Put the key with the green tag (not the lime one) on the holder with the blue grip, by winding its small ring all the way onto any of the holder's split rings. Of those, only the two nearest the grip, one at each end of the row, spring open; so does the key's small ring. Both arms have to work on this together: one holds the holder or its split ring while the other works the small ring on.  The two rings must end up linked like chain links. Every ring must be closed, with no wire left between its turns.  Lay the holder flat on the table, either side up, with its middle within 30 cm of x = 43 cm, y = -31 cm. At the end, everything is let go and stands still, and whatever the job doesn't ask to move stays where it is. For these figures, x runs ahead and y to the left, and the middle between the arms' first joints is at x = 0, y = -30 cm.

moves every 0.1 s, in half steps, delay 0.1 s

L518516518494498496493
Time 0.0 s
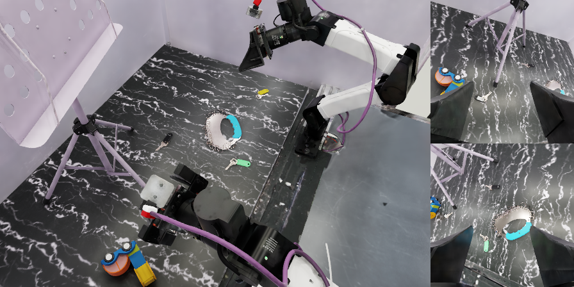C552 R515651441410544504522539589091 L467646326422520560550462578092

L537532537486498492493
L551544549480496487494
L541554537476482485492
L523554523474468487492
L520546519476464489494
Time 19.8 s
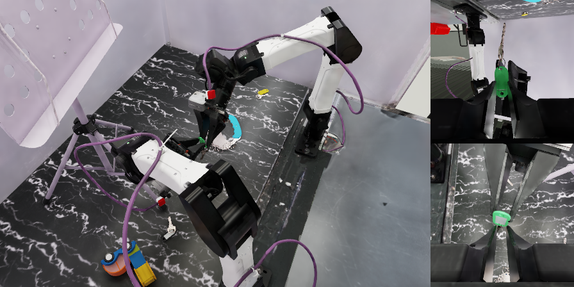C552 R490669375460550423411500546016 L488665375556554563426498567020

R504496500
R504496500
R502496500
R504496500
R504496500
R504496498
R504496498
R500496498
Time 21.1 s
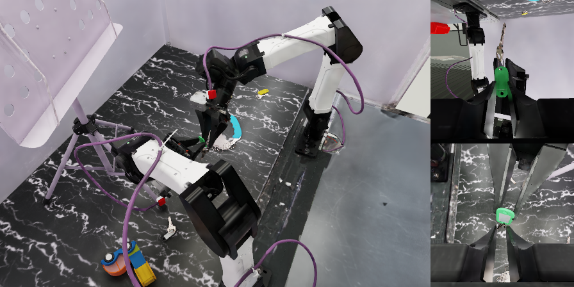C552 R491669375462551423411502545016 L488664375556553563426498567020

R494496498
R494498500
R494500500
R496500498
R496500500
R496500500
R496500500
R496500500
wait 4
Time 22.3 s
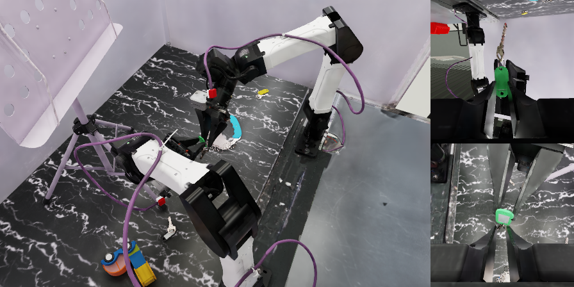C552 R491669375461550423411501545016 L488664375556553564426498567020

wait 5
R496500500500500500494
R498500500500500500494
R498500500500500500495
hold
hold
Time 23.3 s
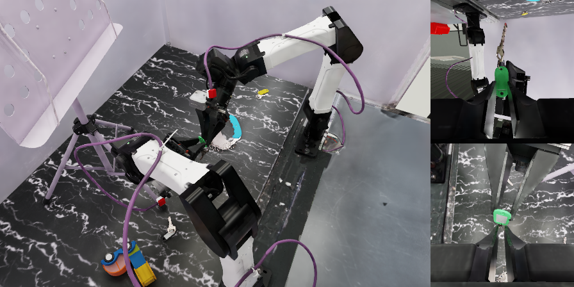C552 R490669375460550423411499546010 L488665375556553563426498567020

hold
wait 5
R502500498498500498491
R502500498498500498491
hold
hold
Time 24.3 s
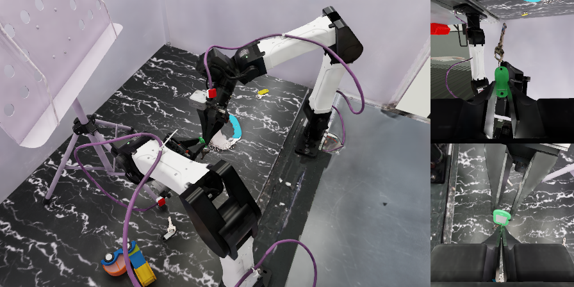C552 R490668375460550423411499546002 L488665375556554563426498567020

hold
hold
hold
hold
hold
hold
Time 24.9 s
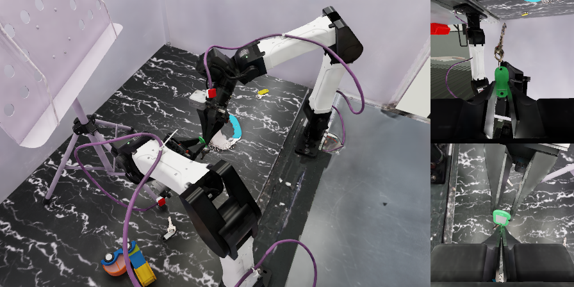C552 R490668375460550423411500546002 L488665375556553563426498567020

hold
R502498500
hold
R502496500
R502496500
R502496500
R502496500
R502496500
R502496500
R502496500
R502496500
R502496500
R502496500
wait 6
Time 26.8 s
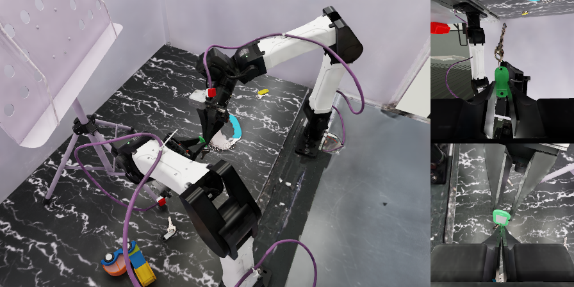C552 R490668375460550423411500546002 L488664375556553563426498567020

L498502500500500500527
L498502500500500500527
L498502500500500500523
R496506506504504500499
R496510508506504500499
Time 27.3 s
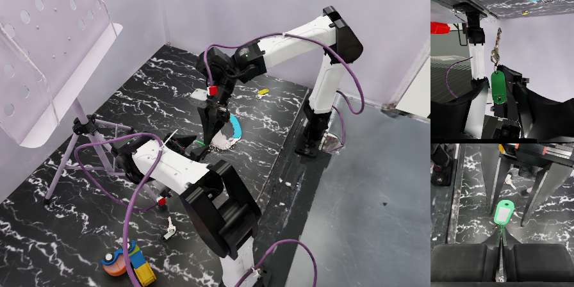C552 R491667374462548421410502544002 L488664375556553563426498567046

R494510508506506500499
R494510508506504500499
R494510508506504500499
R496508506506504500499
R496506504
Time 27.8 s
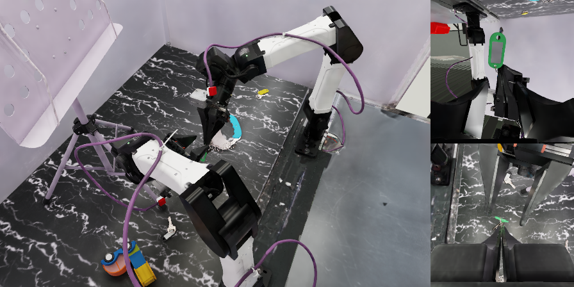C552 R491667374462548421410501544002 L488664375556553563426498567046

R498504502
hold
hold
hold
hold
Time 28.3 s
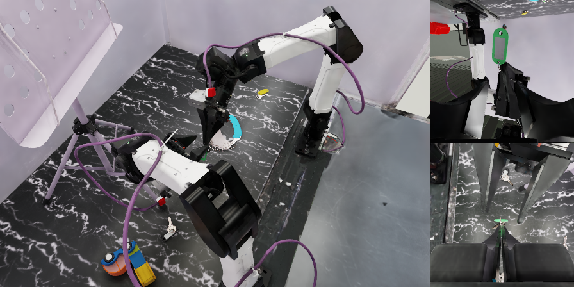C552 R490668375460550423411501546002 L488664375556553563426498568046

hold
L484486484
L469470467500502502500
L465462459502506508500
L473464457502512514500
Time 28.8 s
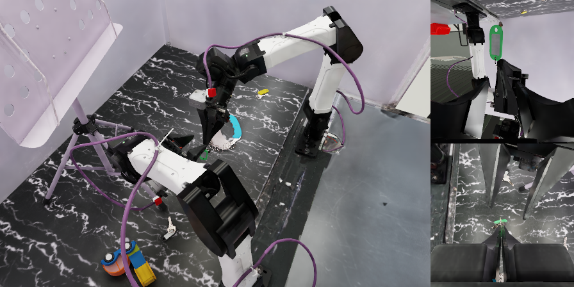C552 R490668375460550423411500546002 L485662374555553564426495568046

R507498528500510500499 L497478462499520520505
R513496558502522498499 L511486470499526524505
R520494587502532498499 L515494478501528530507
R527496605504540496499 L518498484503530534500
R529500609502544492499 L520502491505532538500
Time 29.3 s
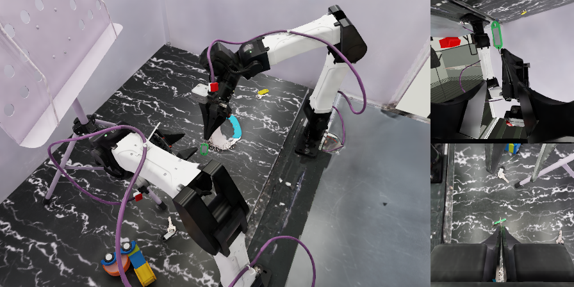C552 R491666381454550426414498552002 L481658369552559562435480574053

R529510603502544488499 L522504497505534540500
R529518603500544486500 L520504499507534540500
R529524603500542484500 L516504500507534542500
R531524603500542486499 L514508504507534542500
R531522603500542486500 L514508508509532544500
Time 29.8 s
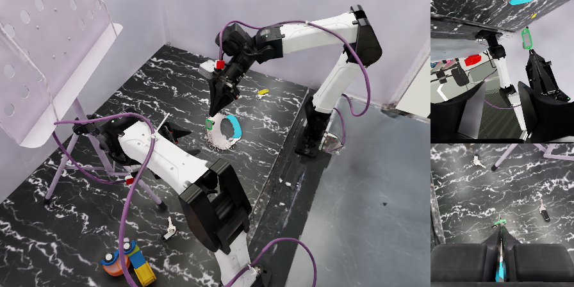C552 R493663400438551441429496571002 L483658370548568556458462582054

R531526601500540486499 L512512512511532544500
R531526601498540486499 L510514516511532546500
R529528599498538486500 L505510520515532548500
R531530599498538486500 L503506524517532550500
R532530597498538488500 L501506528519532552500
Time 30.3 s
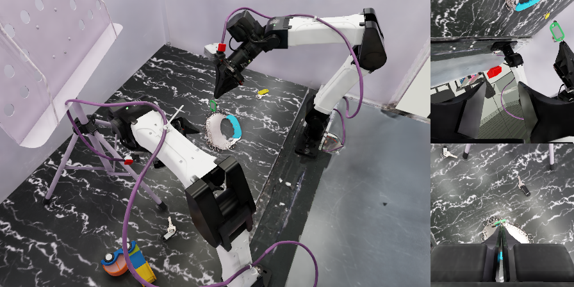C552 R496664419428554457448497585002 L487661372542575550484452586054

R532530597498536488499 L501506530521530553500
R530530595498536488500 L499504534523530555500
R528530595498534490499 L499502536523530555500
R522528565498524492500 L497496524519522542500
R520528567498524492500 L499500526519520542500
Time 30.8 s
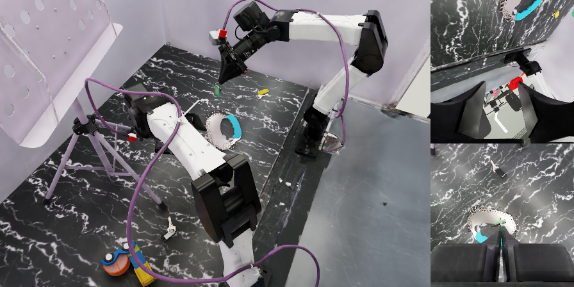C552 R499665438422557474468499595002 L488665378532581549514444582054

R518532572498524490500 L499502530521522545500
R520536591498528490500 L503508538523524549500
R519536603498532490500 L507510546525528553500
R514524572500524492500 L499502534521520541500
R510516570502522494500 L495502540521518543500
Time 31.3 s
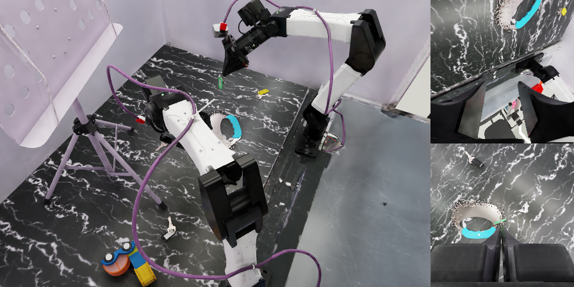C552 R502669452421560486484501599002 L490670384523583551538444574054

R508510578504524496500 L493502546523518545500
R506506568502520498500 L495500538519514539500
R510512580502524498500 L501504544521518541500
R508512584504524498500 L495506550525518545500
R504506570504520500500 L496516564527522551500
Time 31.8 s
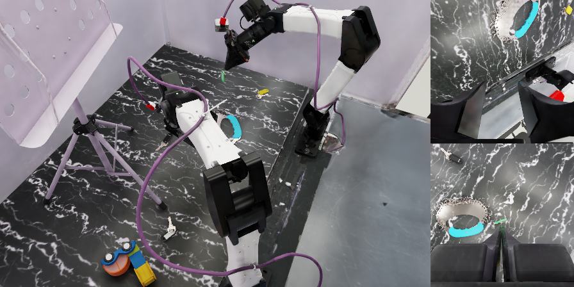C552 R503672464422563495496502600002 L491674390514582555556448564054

R501502550504514502500 L500518572529524553500
R499498528504508502500 L498516584533524555500
R498494518504506504500 L494522590533522555500
R496494516504504504500 L490532596531520555500
R496494516504504504500 L491540602531518555500
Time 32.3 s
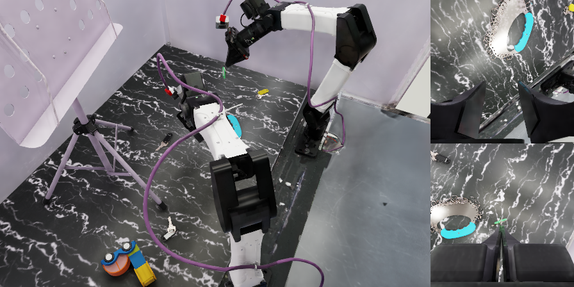C552 R504673470423564500501501600002 L494680401504577563578458547054

R498496514504504502500 L488530580525512543500
R498498510 L488528578525510541500
R500500506 L488520582527508543500
L488516578527506539500
L498528582525508539500
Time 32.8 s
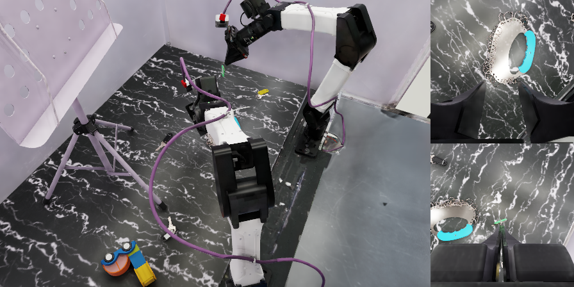C552 R503672471422563502502499600002 L495689414495571571590473534054

L496528582525508539500
L494524582527506539500
L492508562523504529500
L493498556521502525500
L491490552521500523500
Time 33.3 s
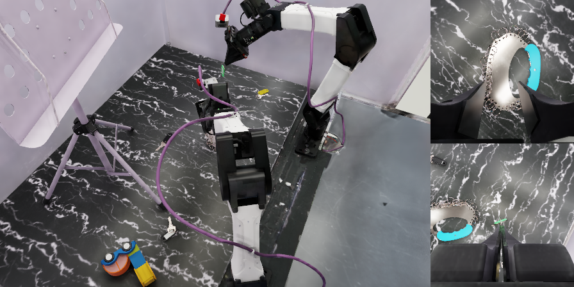C552 R503672471422563502502499600002 L496698425490565575596485526054

L491492552521500523500
L497494550519500521500
L497486548520500517500
L495474546522500515500
L495468546522498515500
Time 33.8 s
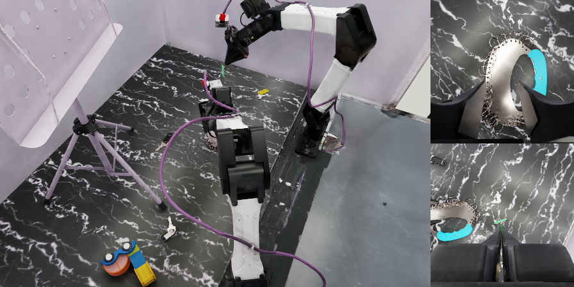C552 R503672471422563502502499600002 L496704430486562578597494522054

L495468544522498515500
L499470544520498513500
L499472540520498513500
L497470534518498510500
L495466528518496508500
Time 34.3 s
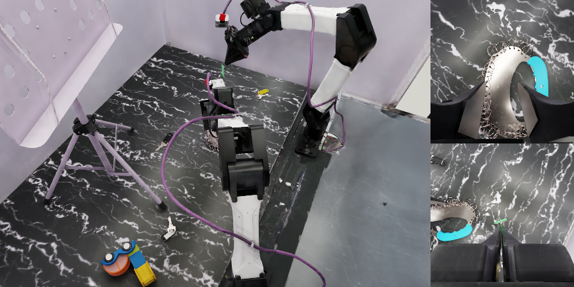C552 R503672471422563502502499600002 L496705433485558580598497521054

L495464524516496506500
L495464524516496504500
L495466522516496504500
L497468520514496504500
L498476516510498502500
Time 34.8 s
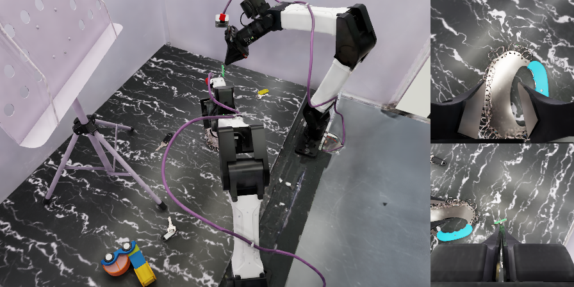C552 R503672471422563502502499600002 L496703435483555582598499521054

L500484510506498502500
L500490504
hold
L500504496
L500504496
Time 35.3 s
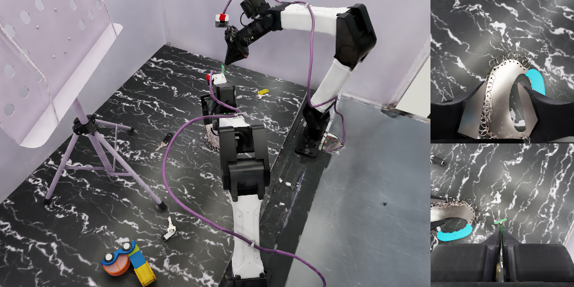C552 R503672471422563502502499600002 L495700437481551584597499522054

L502504496
L500504496
L500504496
L500504496
L500504496
L502504496
L500504496
L498510514504500500484
L495516534512498502484
L493524550518498504471
L490528562520496507482
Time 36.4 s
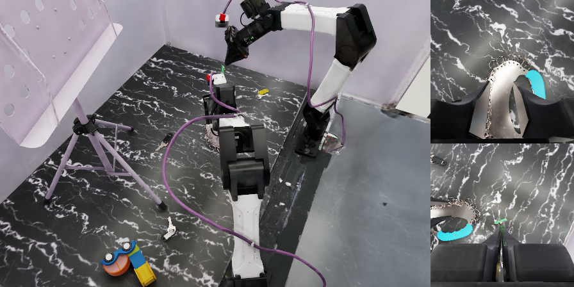C552 R503672471422563502502499600002 L495701439481550585597499522037

L493516550518496504487
L493502548518496504491
L493492544520496505492
L493488540518496504494
L495502530514498504500
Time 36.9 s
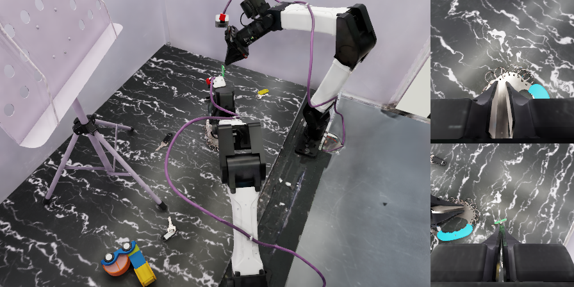C552 R503672471422563502502499600002 L494707446479544587597499524014

L497510520508498502500
L497512520508498502500
L497512520506498502500
L497510520506500502500
L498512518506500502500
